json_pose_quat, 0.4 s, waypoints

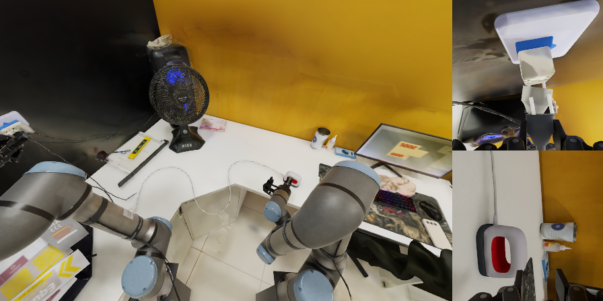R 497 -336 145, 80 -50 -34, 28 -18 94, 37. L 397 881 472, 100 -7 4, -5 -15 99, 29. Camera -73 11 965, 69 3 -73, 6 -100 2
{"right": {"position": [0.497, -0.336, 0.145], "rotation": [0.503, 0.715, 0.396, 0.280], "gripper": 0.037}, "left": {"position": [0.397, 0.881, 0.472], "rotation": [0.486, 0.542, 0.433, 0.532], "gripper": 0.029}}

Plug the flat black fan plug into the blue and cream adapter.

{"left": {"position": [0.406, 0.891, 0.470], "rotation": [0.483, 0.539, 0.441, 0.531], "gripper": 0.000}}
